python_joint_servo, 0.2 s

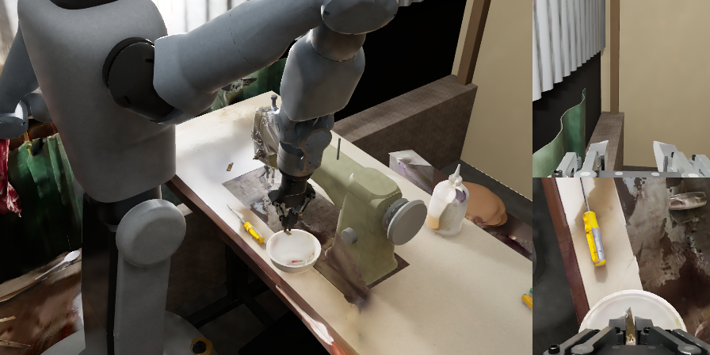R joints -99 -44 29 135 73 -23 -5, 244 -235 81, 3 15 -99, 96 -27 -2, 8. L joints 81 -62 -24 -117 -28 11 -21, 514 286 133, 98 7 -21, 7 -100 0, 42. Camera -339 -950 909, 48 64 -60, 80 -59 0
right.servo_j([-1.720, -0.774, 0.510, 2.357, 1.267, -0.396, -0.094])
right.gripper.move(0.008)
left.servo_j([1.416, -1.089, -0.426, -2.046, -0.481, 0.189, -0.372])
left.gripper.move(0.042)

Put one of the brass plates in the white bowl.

right.servo_j([-1.654, -0.777, 0.405, 2.318, 1.202, -0.352, -0.155])
right.gripper.move(0.000)
